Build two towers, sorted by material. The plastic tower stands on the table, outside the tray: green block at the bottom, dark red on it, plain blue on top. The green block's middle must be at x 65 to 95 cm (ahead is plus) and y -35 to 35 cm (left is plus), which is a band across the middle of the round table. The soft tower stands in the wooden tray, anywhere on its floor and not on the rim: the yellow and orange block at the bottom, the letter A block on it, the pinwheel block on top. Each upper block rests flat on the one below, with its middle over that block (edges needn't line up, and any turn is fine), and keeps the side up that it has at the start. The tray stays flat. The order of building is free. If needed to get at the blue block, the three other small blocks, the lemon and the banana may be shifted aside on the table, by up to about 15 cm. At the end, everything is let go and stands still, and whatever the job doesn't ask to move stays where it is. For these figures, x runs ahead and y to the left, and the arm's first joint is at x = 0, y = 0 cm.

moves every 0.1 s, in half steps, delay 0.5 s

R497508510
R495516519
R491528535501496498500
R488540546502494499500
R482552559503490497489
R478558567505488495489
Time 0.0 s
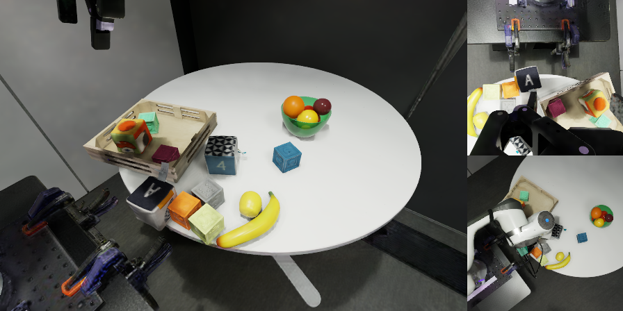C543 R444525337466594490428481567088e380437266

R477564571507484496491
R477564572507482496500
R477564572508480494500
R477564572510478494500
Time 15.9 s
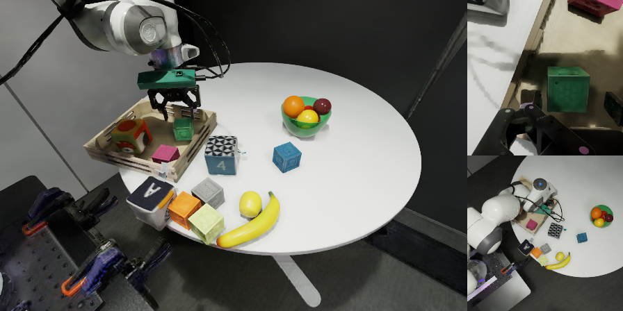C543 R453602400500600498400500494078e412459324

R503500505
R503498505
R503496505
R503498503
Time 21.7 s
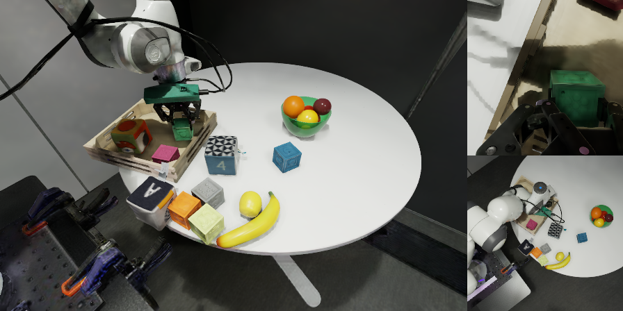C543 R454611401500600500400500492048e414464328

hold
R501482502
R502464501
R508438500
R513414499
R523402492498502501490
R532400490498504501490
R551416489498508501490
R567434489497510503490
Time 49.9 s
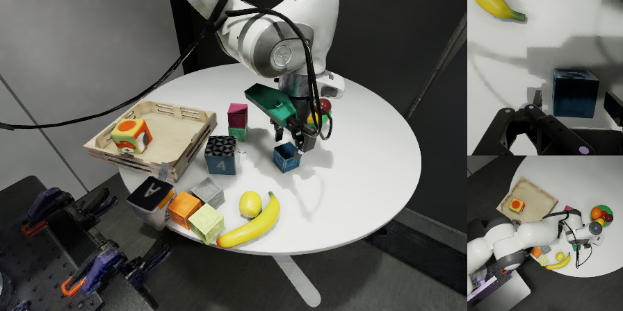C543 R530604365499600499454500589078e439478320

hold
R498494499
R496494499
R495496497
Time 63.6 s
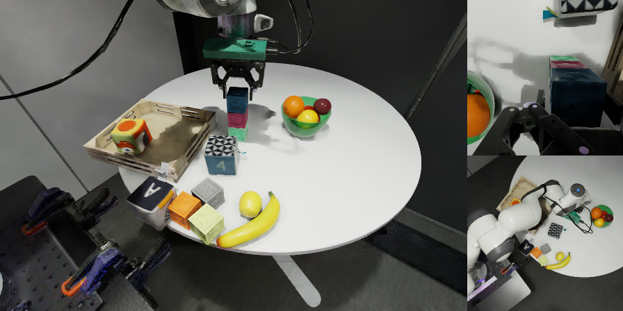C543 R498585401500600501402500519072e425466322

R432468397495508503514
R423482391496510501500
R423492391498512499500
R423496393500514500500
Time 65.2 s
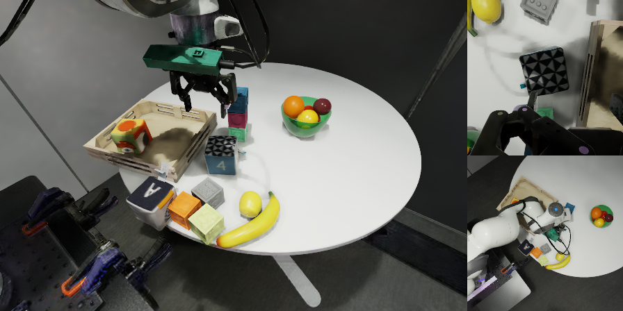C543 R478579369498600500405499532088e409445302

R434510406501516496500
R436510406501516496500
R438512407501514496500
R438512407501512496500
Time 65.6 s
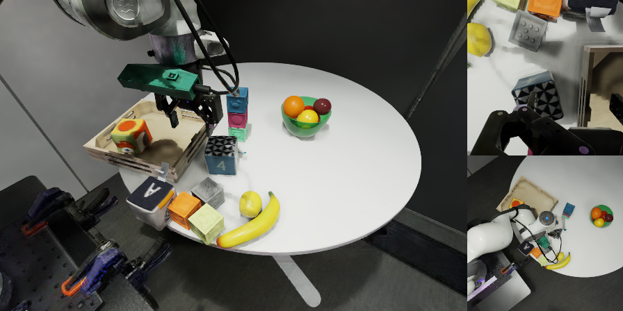C543 R470584358498600500408498538088e405442297

R441516410499512496500
R445516417499510496500
R453512434501508496500
R462512447501506496500
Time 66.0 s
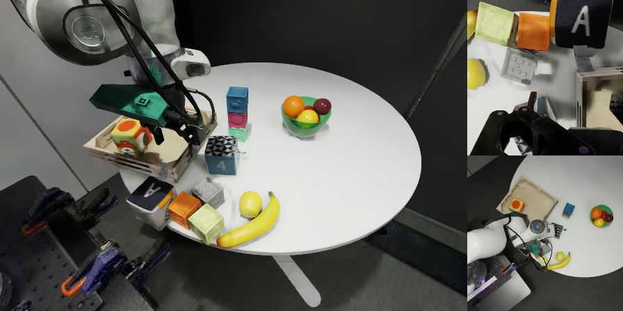C543 R462588347498600500410498544088e401440292

R470512457501506496500
R476514465
R480512468
R482510473
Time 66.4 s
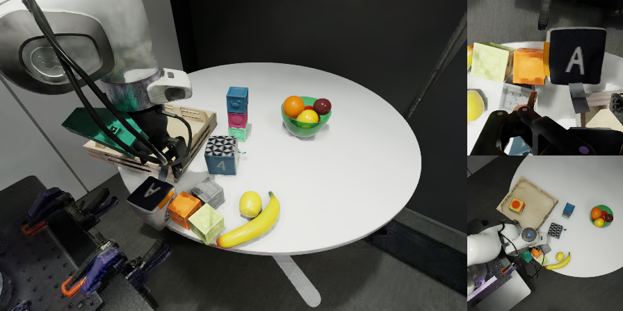C543 R456592336498600500412498548088e399439288

R487512478
R490516483
R491518485
R493522486
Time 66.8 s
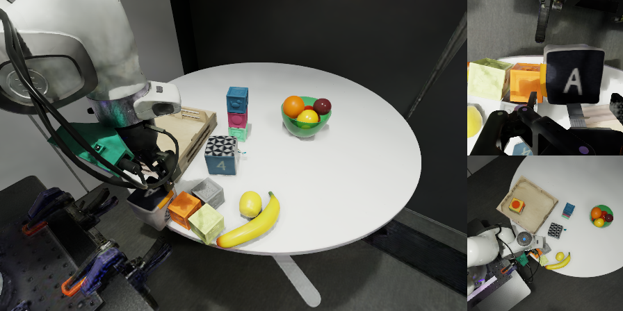C543 R452595331499600500413499549088e399439288

R493518486
R493512488
R492506490
R494500492
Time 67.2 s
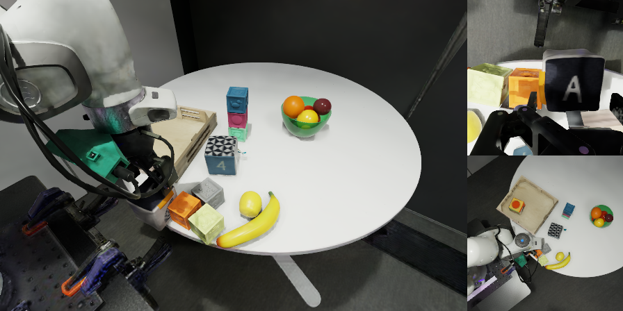C543 R451597330499600501413499549088e399439288

R494498492
R494498492
R494498492
R495498495
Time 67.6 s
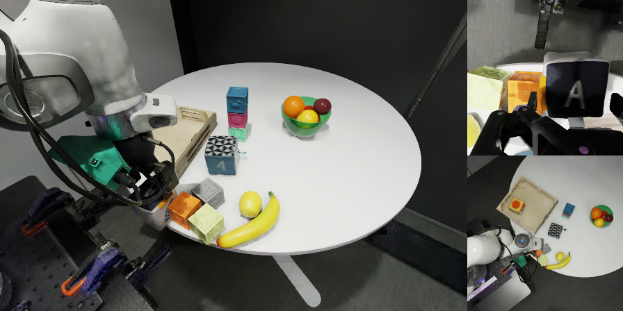C543 R451599329500600500413500549088e401440290

R497496497
R498494499
R500494500
R499494502
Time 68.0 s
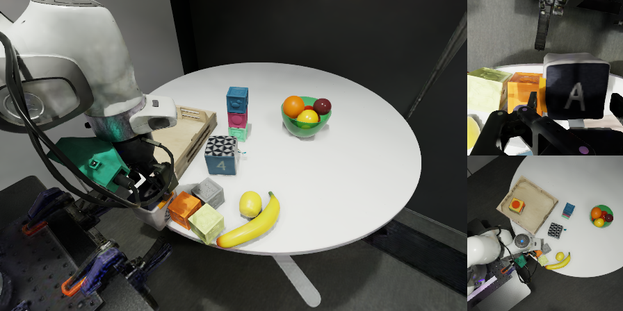C543 R451600329500600500413500550088e402440291

R500496500
hold
hold
hold
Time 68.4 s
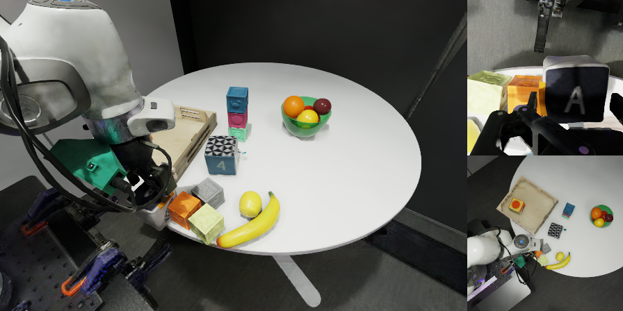C543 R450600328500600500414500550088e401440290

hold
hold
R500506500
R499512502500498500500
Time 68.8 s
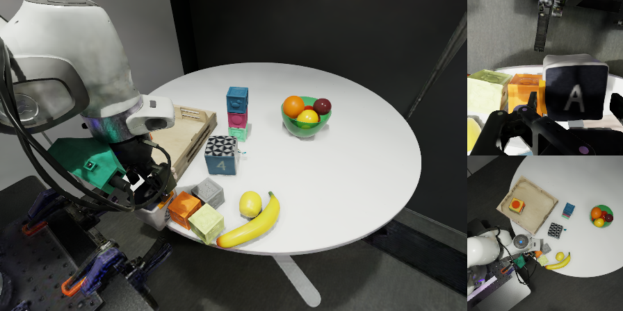C543 R450599328500600501414500551088e401440290

R499512502
R499518502
R501524502
R501524504
R503528505
R503530505
R503528505
R501528502
R500530500
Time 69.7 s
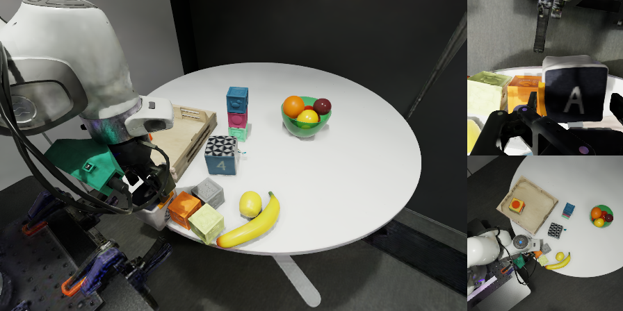C543 R450600328500600501414500551088e401440290

R501528498
R501524498
R502520501
R504516501
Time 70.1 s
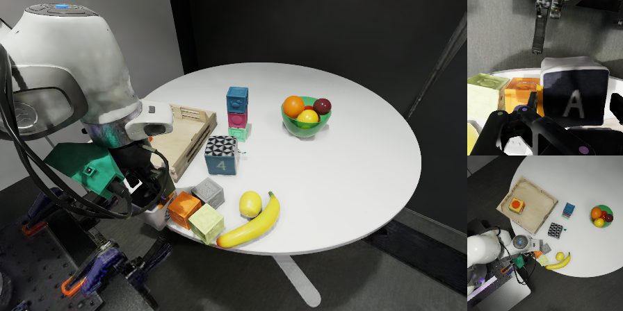C543 R449602328500600501414500551088e403441292

R503514503
R503514503
R503512503
R503510503
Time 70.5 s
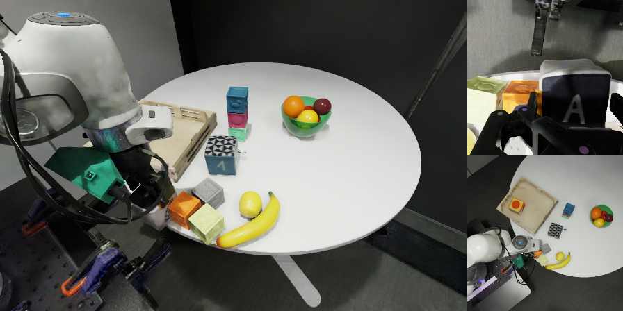C543 R449604328500600501414500551088e404441294

R505506503
R505502503
R505500503
R503498503
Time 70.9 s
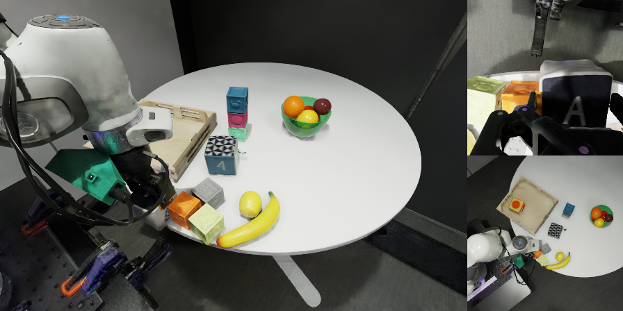C543 R449604328500600501414500551088e405442295

hold
hold
hold
hold
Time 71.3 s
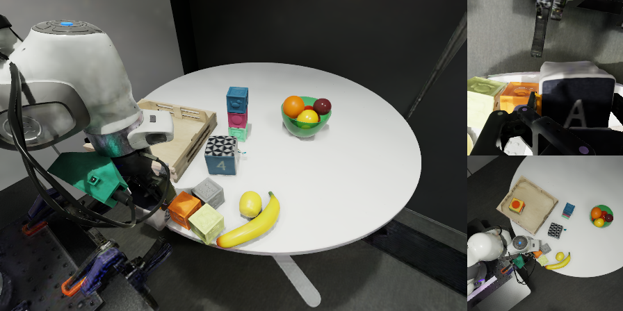C543 R449606328500600501413500550088e406442296

R498498499499500502460
R498498499499500502460
R498498499499500502460
R498498499499500502460
R498498499499500502460
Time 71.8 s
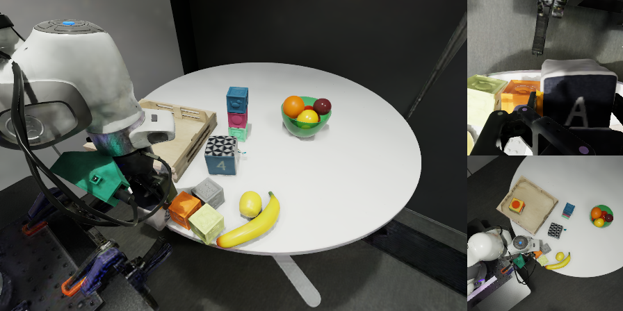C543 R449606328500600501413500550088e406443296

R498498499499500502460
hold
hold
hold
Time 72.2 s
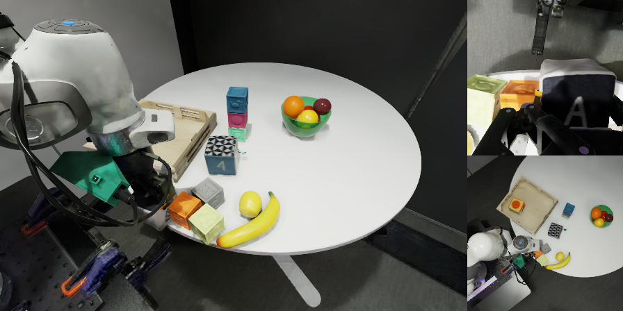C543 R450606328500600501413500550077e406443296

hold
R498482499
R498464499
R499438498
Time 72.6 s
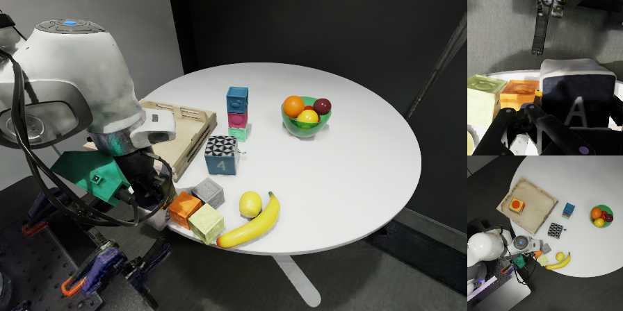C543 R450606328500600501413500550077e406443296

R502414501
R499398504
R494390509
R481398524502500494490
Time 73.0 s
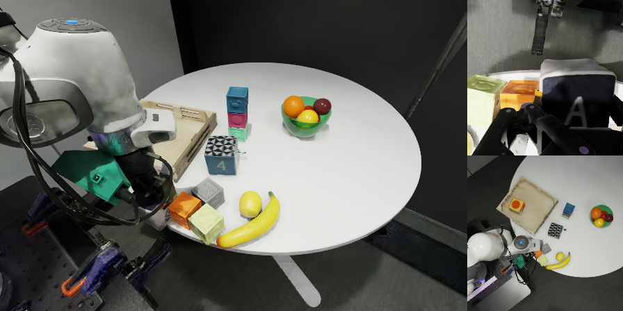C543 R449605328499600500413499550077e405442295

R472410536502500494490
R461432554502496494490
R453448568502494494490
R450464578501492496490
